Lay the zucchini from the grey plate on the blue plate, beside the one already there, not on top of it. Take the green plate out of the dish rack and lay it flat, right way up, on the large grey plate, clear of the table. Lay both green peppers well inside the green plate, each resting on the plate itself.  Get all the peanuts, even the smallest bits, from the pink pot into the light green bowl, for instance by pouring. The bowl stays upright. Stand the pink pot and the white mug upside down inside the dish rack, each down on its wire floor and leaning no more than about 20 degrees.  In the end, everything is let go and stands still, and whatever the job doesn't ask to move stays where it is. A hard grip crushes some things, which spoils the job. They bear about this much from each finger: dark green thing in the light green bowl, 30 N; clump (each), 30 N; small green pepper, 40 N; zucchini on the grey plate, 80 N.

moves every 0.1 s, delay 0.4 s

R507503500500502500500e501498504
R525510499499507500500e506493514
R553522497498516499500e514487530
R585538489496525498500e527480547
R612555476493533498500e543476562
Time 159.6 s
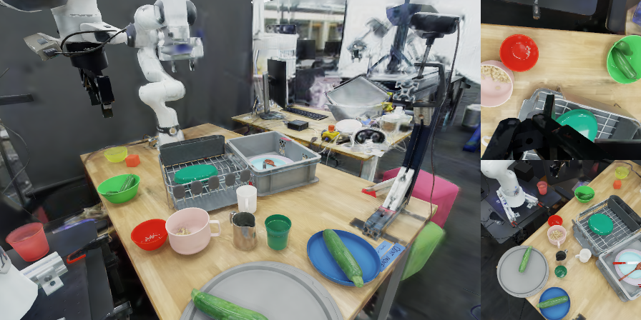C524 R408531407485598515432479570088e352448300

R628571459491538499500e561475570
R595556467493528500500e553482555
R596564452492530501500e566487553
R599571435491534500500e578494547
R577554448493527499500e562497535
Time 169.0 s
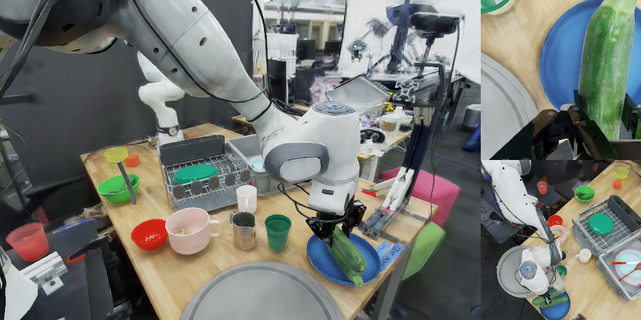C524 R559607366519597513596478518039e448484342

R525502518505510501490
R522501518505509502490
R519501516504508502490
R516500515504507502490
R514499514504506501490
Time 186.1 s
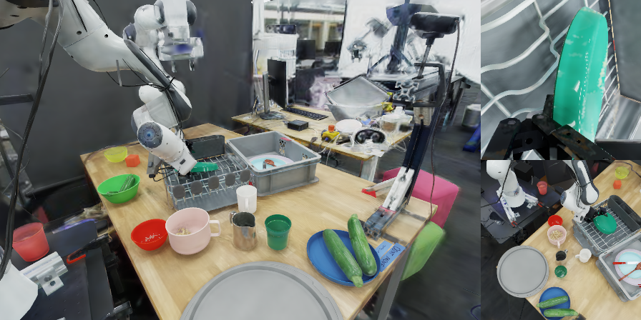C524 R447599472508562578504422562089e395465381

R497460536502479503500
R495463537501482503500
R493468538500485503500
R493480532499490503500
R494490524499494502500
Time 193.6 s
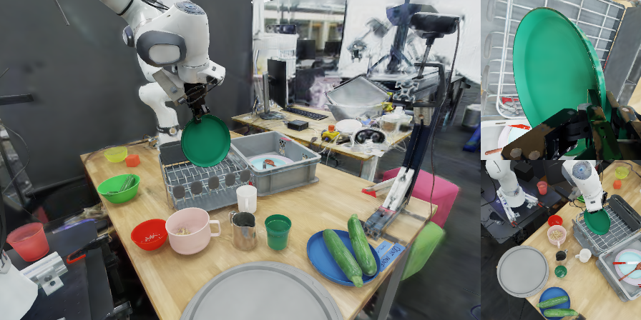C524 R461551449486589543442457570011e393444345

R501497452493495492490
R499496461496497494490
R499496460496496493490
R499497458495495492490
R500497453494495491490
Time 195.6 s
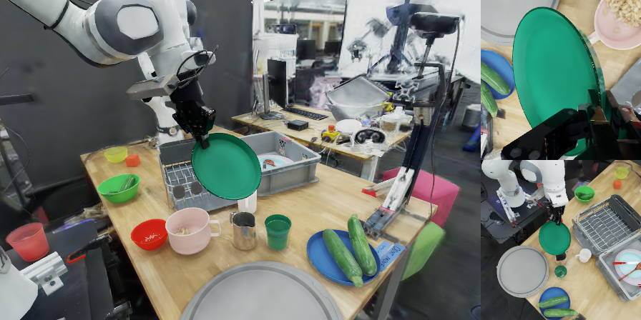C524 R476551389520598503420515558010e383441314

R498517465495493492490
R496515473497494494490
R496517474497494494490
R497520474497494493490
R498524470496494492490
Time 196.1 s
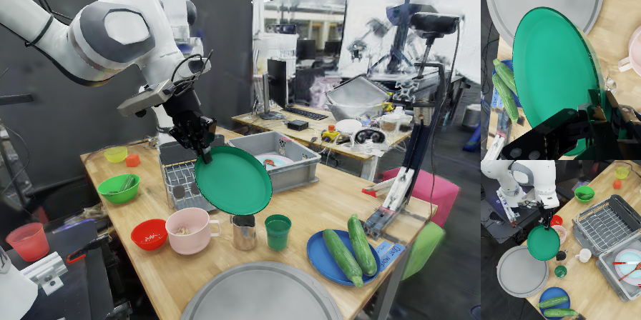C524 R479555374529595493419529551010e379441311

R496522478497495494490
R496526480497495495490
R498529481497495495490
R500535477496494494490
R498531483498496496490
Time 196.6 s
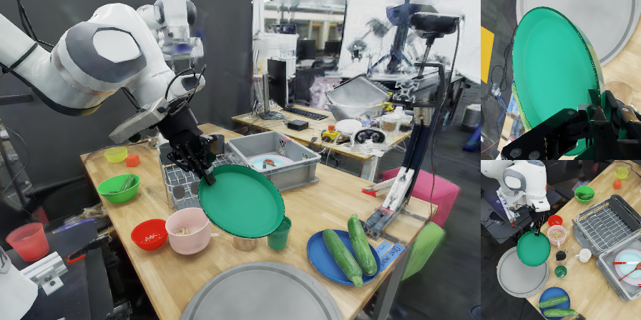C524 R482562358540591486419542542010e377441311

R497534485498496497490
R499536486498496497490
R501539484497495496490
R501533489499496498490
R503535489499496498490
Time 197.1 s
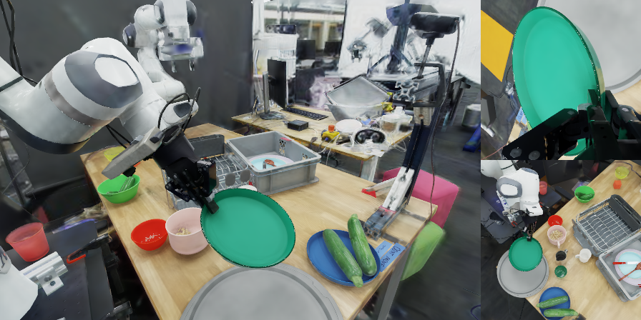C524 R484571348548586482421551535010e381441316

R504537488499496498490
R505540485498496498490
R503536488
R502533489499498500490
R502529490499498499490
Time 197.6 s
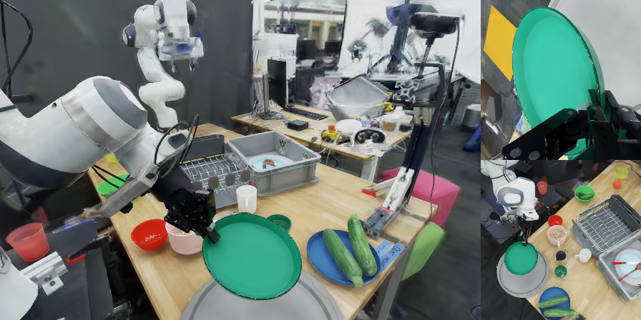C524 R485582340555581478424559527010e391441323

R502525490498498499490
R501522492498499499490
R500519495
R499515497499499499490
R498513498
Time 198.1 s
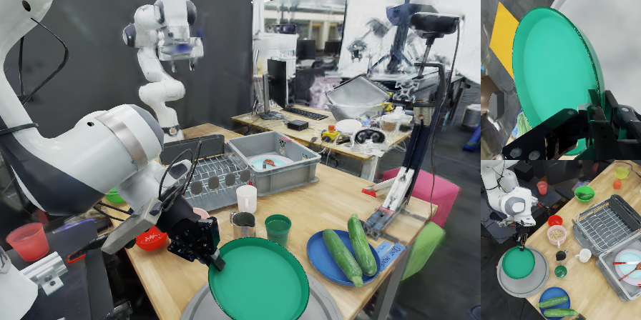C524 R487593333558578478425562522010e403444330

R497512498
R497511498500499500490
R497511498
R497509499
R496507500
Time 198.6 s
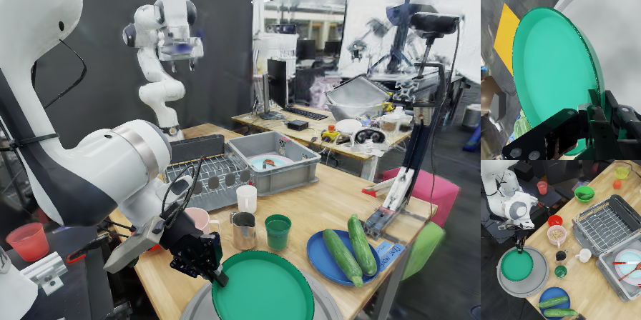C524 R488599330560576476426565519010e410447334

R496505502
R496503502
R496502503
R495502502
R495502502
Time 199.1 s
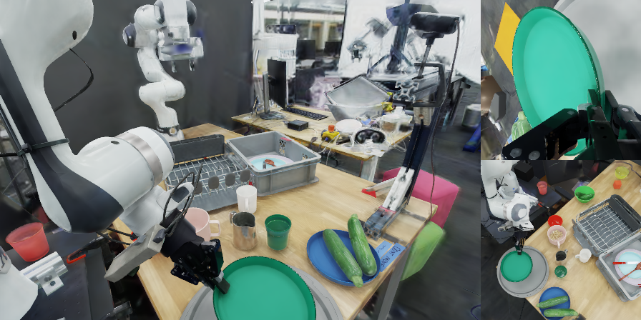C524 R489601328561576476426565518010e412448336

R495502501
R496501500
R496500500
R497500500
R498500500
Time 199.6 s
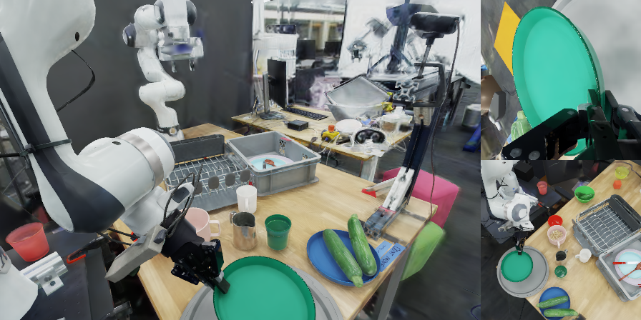C524 R489601329561576477426565518010e412449336

hold
hold
hold
hold
hold
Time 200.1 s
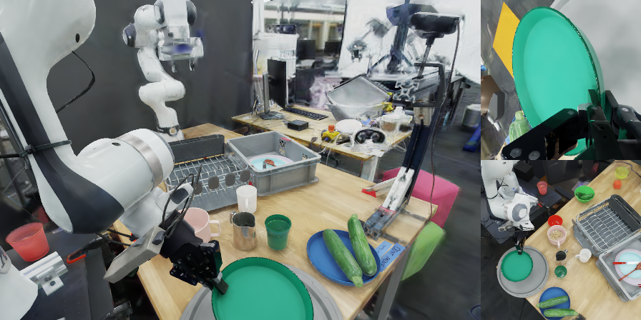C524 R488602329560576477426564519010e413449337

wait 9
R500513501500500498490
R500528502500500496490
R500531502500500496490
R500541501499500496490
R502544501498500496490
R504543500498500496490
R506534500498500497490
R507530500
R508526499499500497490
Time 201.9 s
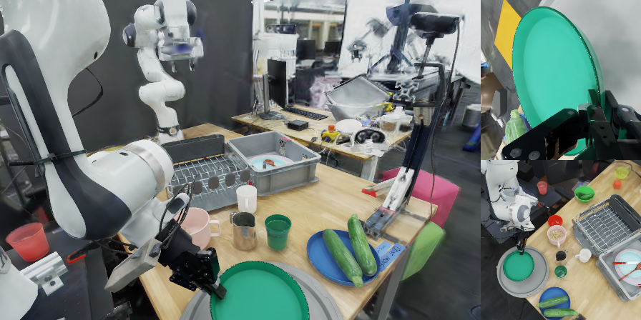C524 R486609330563574478428567520010e418453340

R508524499499500497490
R506523498
R505521498
R505520499
R506518499499500497490
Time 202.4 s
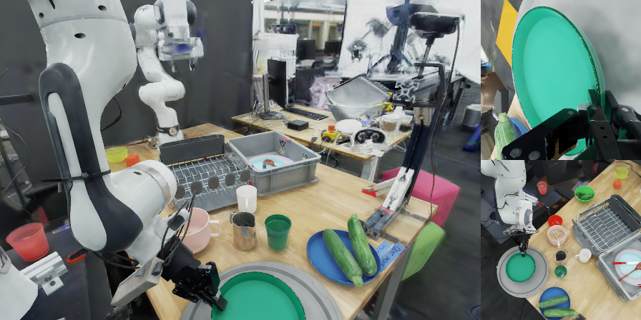C524 R486618331565573478430568520010e425459346

R506518499499500497490
R505517498
R504514497
R504511497e511511501
R505509497
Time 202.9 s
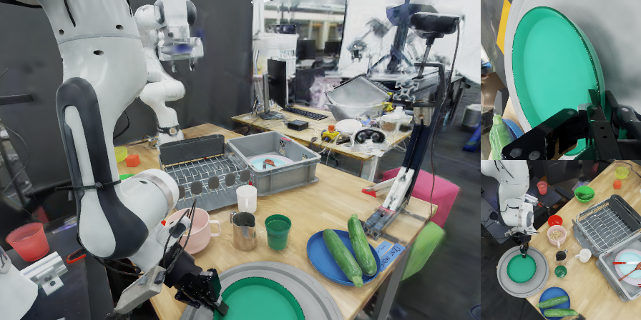C524 R487622331566572479431569520010e429463348

R505507497
R505507497
R503507498
R502506499
R501503499
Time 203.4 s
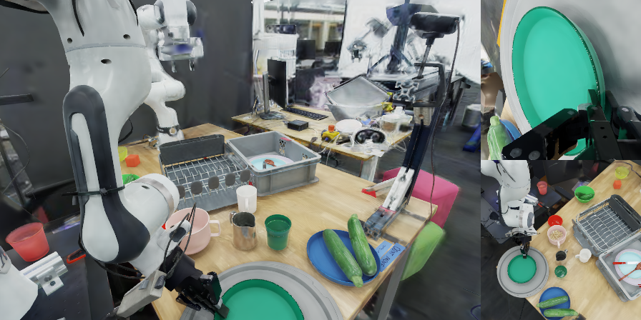C524 R487624331566572479431570521010e431465349

hold
hold
hold
hold
hold
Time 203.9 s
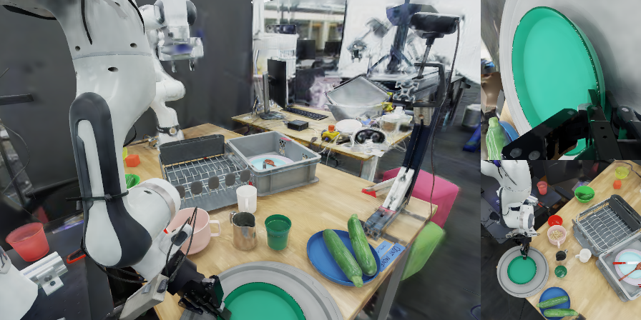C524 R488626331567571478432571520010e433466349

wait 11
R498500500
R497500499
R497500500
R498500500
hold
hold
hold
R500500500500499500520
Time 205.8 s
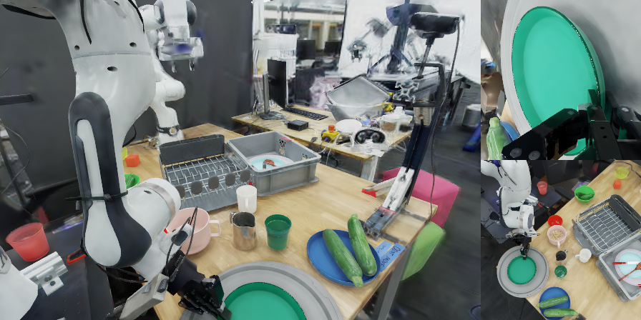C524 R488626331567571478432571519010e433466349

R500500500500499500520
R500500500500500500520
R500500500500500500510
R499502501
R499503500
R500503500
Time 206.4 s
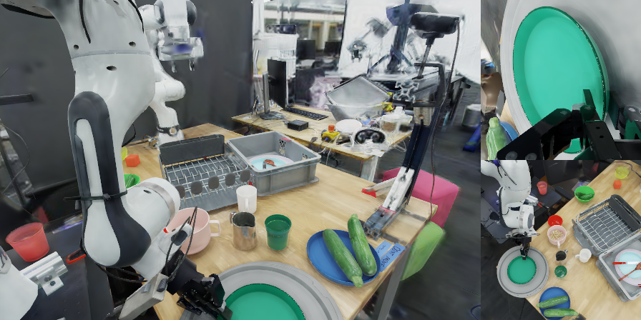C524 R488626331567571478432571519030e432466349

R500502501
R500502501
R500502501
R500502500
R496499502
R491495503
R481485506
R471475509
R472459510
R477445509
R474446514501499500500
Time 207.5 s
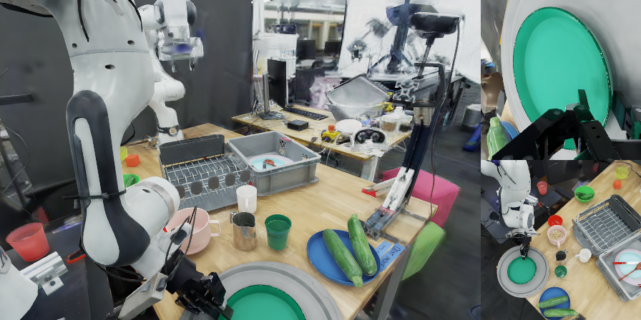C524 R487625331567571478431570520030e430464348

R469452518502499501500
R463460522502500502500
R470471517
R470477520502499502500
R469480524502499503500
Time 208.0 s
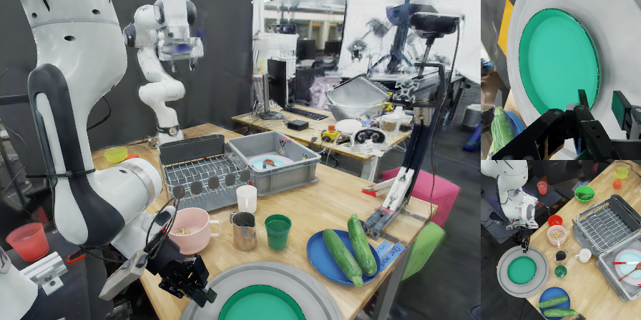C524 R477614336565573478430569519030e420455345

R465481529502499504500
R473483524
R474485526502499502500
R473488528502499503500
R469490533502499505500
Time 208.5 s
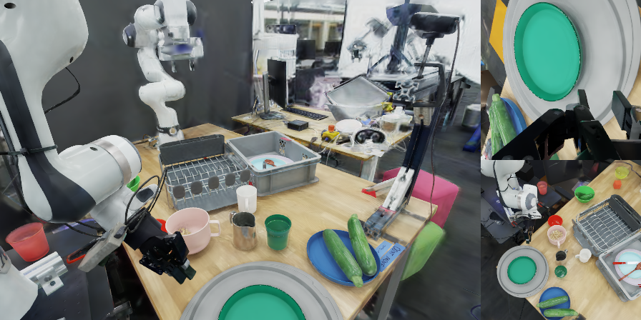C524 R467608343561576479427565520030e408448341

R476491526502499503500
R477492527502499503500
R475494528502499504500
R472495533502499505500
R478495526501499503500
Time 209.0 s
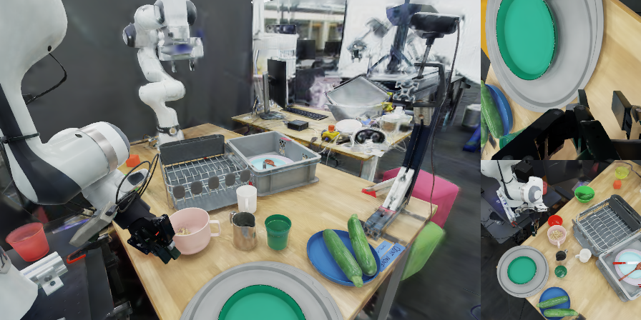C524 R455605355556581481422559521030e400445339

R478495527501499503500
R476496529501500504500
R473496534502500505500
R480496527502499503500
R480496529502499503500
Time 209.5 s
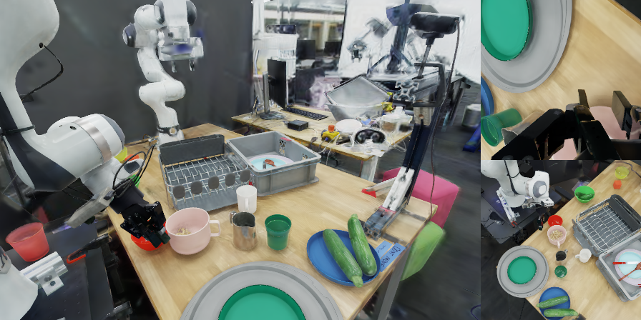C524 R447604365551584483419554522030e396444340

R479497531502499504500
R475497536502499505500
R481497529501499503500
R480498529501499504500
R478499530501499504500
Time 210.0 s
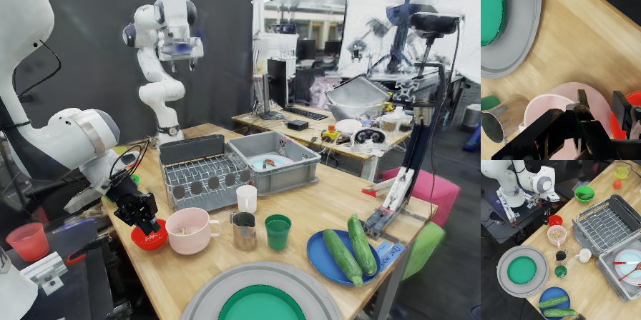C524 R436604377544588485415547523030e393443342

R475499535501499505500
R481500527500499504500
R479502528500499504500
R477503530500500505500
R473504535500500506500
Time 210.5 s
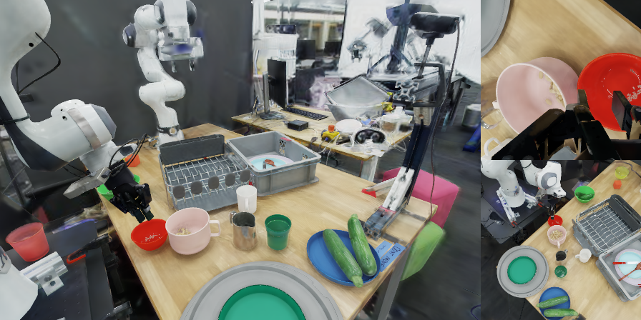C524 R427603389538592489411540523030e391443344

R479505528500500505500
R478506529500499505500
R476506530500500505500
R472506534500500506500
R478506527499500505500
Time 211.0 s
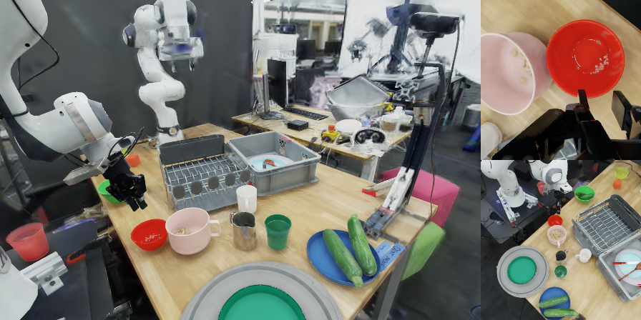C524 R418602401532594491409533523030e389444347

R477506528499499505500
R476506530499500505500
R472506534499500506500
R478506527499500505500
R477507527499500505500
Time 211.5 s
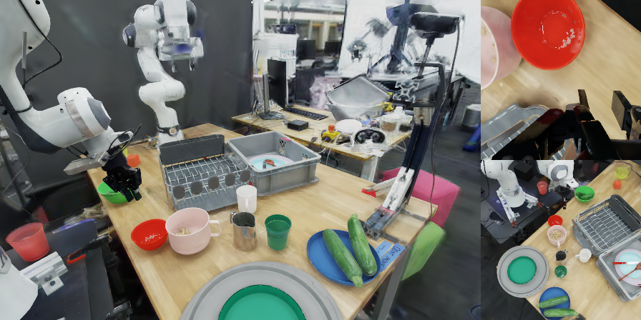C524 R410602412526596494406526523030e389445351

R476507529498500505500e499510522
R472507533499500506500e499511525
R477507527498499504500
R478507527498499504500
R478508528498500505500
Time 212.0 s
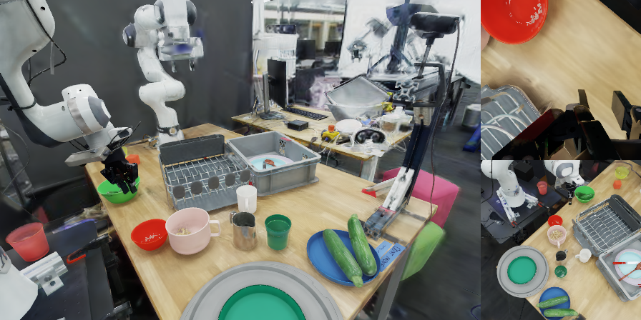C524 R401602424519598497405519524030e389447356

R475507533498500506500
R479507525498500504500
R478506527497500504500
R478506529497500504500
R476504532497500505500
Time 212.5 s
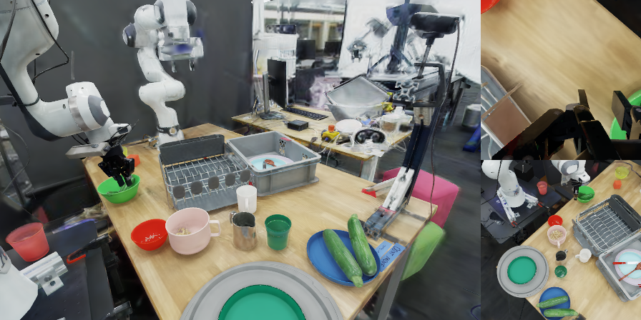C524 R392601436511599500403511523030e389450361

R480505526496500504500
R483505523495500503500
R486505519495500502500
R488504517495500502500
R489504514496500502500
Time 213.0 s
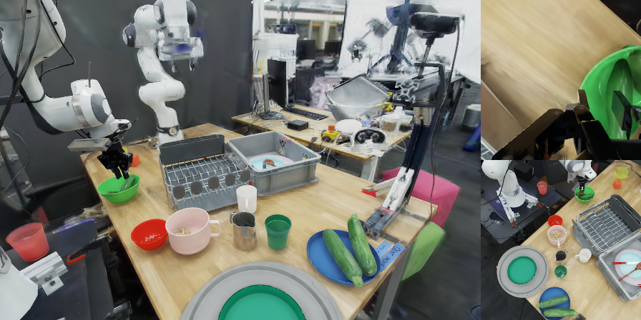C524 R384600449505600503403504522030e390453366

R490505511495500501500
R492505507495501501500
R492505505495501501500
R493505505495500500500
R493505504495500500500
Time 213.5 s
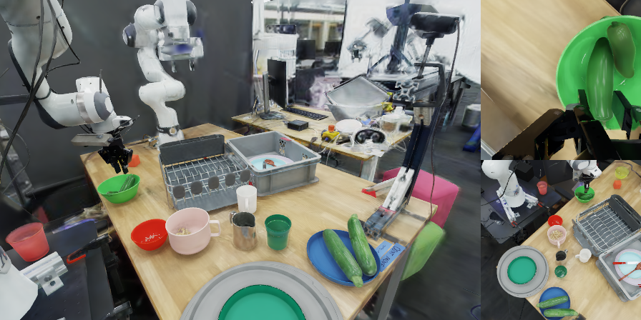C524 R380600456502600504402501522030e391455370

R493505504495500500500
R494506501495500500500
R495506498495500500500
R496506496495500500500
R497506495495500500500
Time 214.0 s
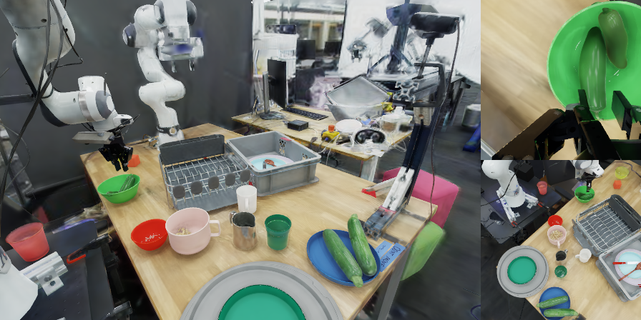C524 R378599461500600504402499522030e392457372

R497506495495501500500
R497506495495501499500
R497505496496500499500
R498503498
hold
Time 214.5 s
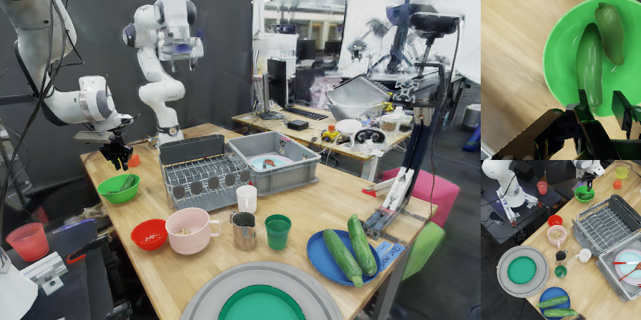C524 R378599461500600503402499522030e392458373

hold
R502500500
hold
hold
hold
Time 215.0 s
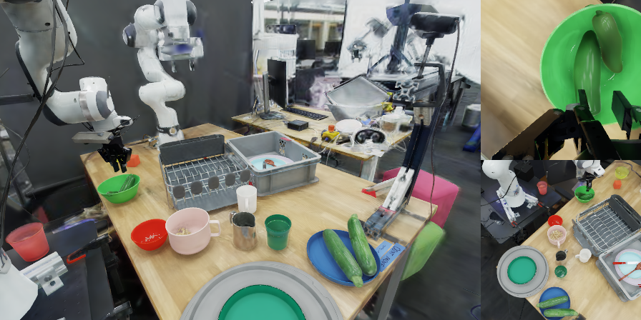C524 R376601460500600499402500521030e392458374

hold
R500514500500502500522
R501529500500502500522
R501539500501502500519
R500536503502501500509
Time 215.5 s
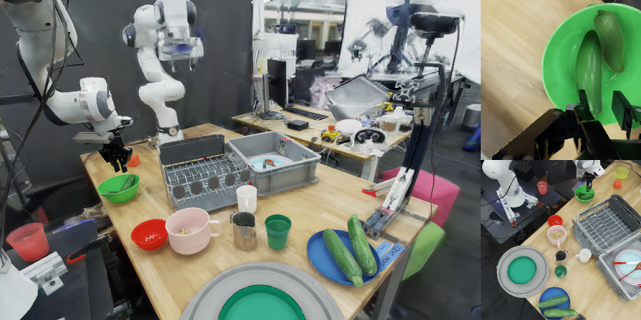C524 R377601460500600499402500521030e392459375

R500534505
R499529507
R500525508
R499521507
R499518507
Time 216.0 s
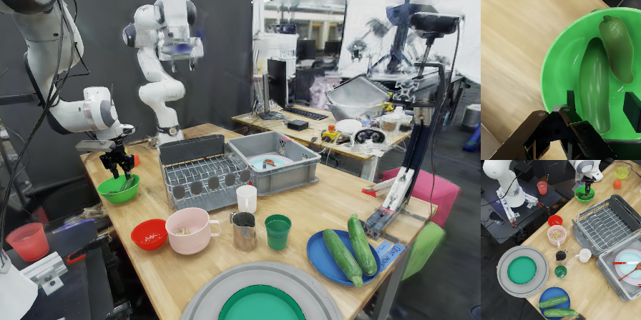C524 R377611458500600497403501524052e392463379

R499515507503500500500
R499513506503500500500
R499512506503499500500
R500512506503499500500
R499512506503499500500
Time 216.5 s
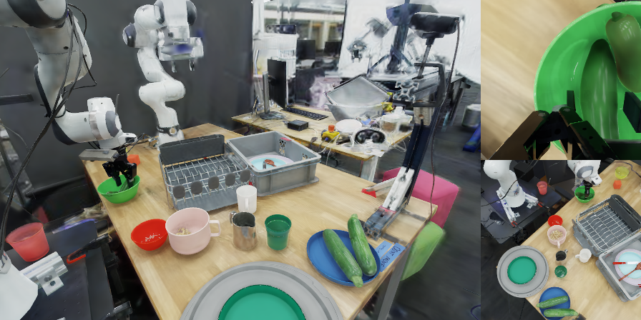C524 R377618459500600497403501524052e393468384

R499509506503499500500
R499506505504499500500
R499504505504499500500
R499502505503499500500
R499502504503499500500
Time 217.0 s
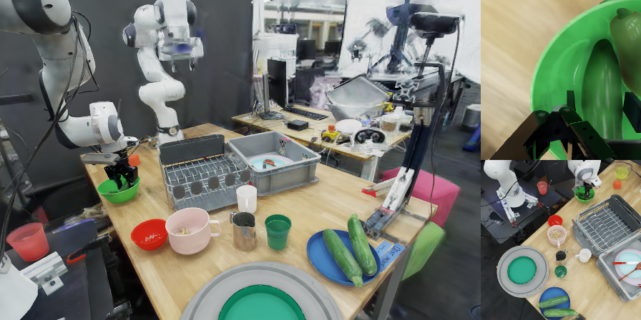C524 R377622459500600496403501524052e393470386

R499502504503499500500
R499502503
R500502501
hold
hold
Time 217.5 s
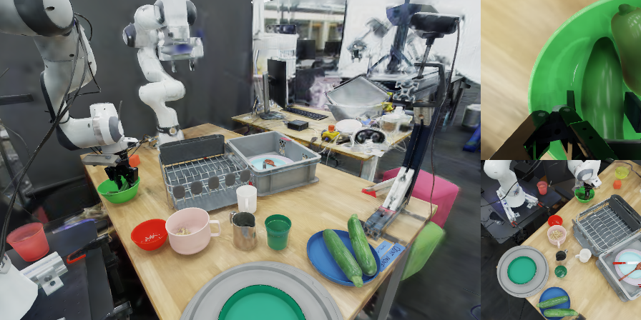C524 R377622460500600498403500524052e393471386

hold
hold
hold
hold
hold
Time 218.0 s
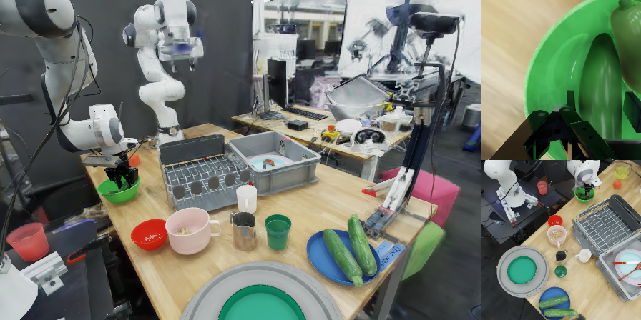C524 R377623460500600500403500523052e393471387

R499499499
R499499499
R498499499
R498499499
R498499499
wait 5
R501499500500500499484
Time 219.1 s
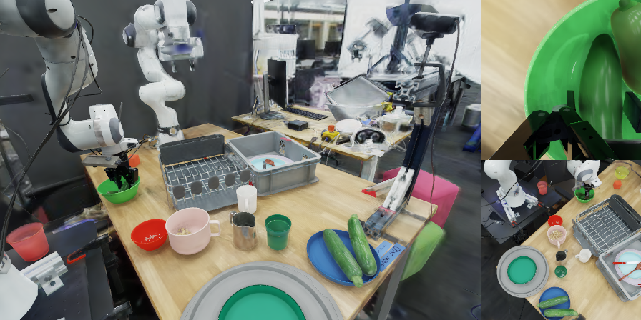C524 R377623460500600500403500523052e393471387

R500499500500500499484
R500499500500500499487
R501499500
R501499499
hold
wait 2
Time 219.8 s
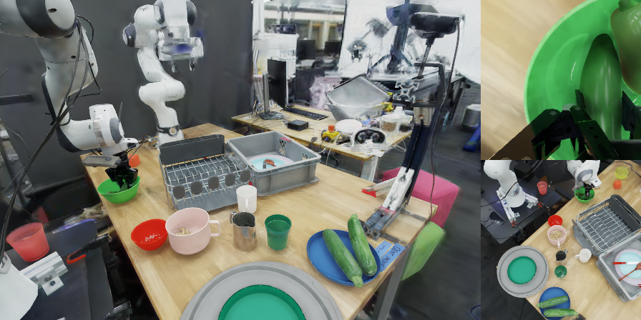C524 R377623460500600500403500523036e393471386

hold
hold
hold
hold
hold
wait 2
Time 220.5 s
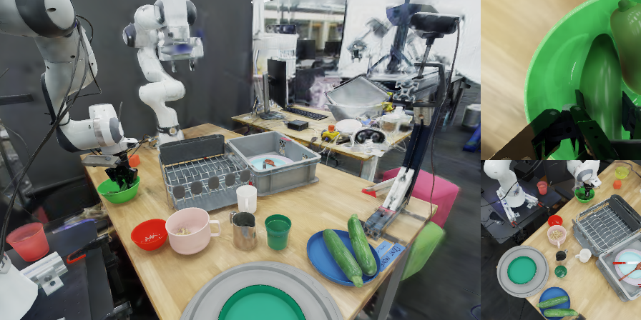C524 R377623460500600500403500524036e393471386

R500479500
R500458500
R500439500
R499427497
R499423494
R499424492498499502500
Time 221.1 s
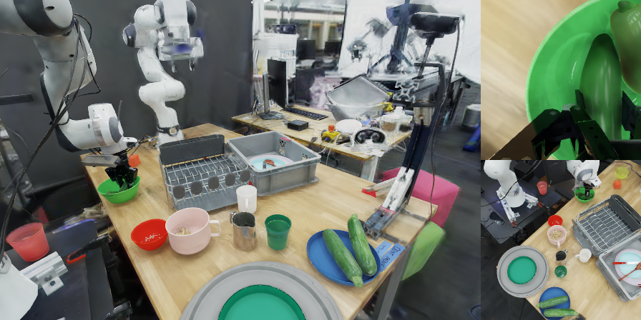C524 R377620461501600501403501523036e392468384

R499426491498498502500
R499428491498498503500
R499429491498498503500
R499429492498498503500
R498429493498497503500
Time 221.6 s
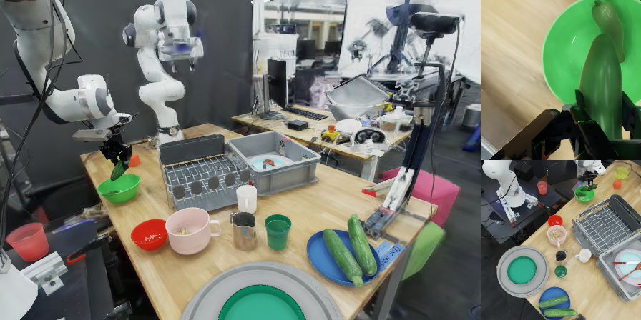C524 R377593462503600502403502526036e389456370

R497429494498497503500
R496449497498497503500
R496470499498497504500
R495488500498497504500
R495498501497497505500
